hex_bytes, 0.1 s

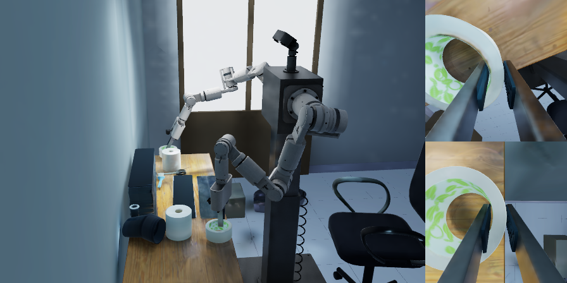R -270 873 2291, -46 89 -4, -11 -1 99, 17. L 36 870 1435, 1 100 0, 32 0 95, 17. Camera 928, 0 34 94, 100 0 0

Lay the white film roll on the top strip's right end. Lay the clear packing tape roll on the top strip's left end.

800800800800800800FFF8007EE801800800800FFF
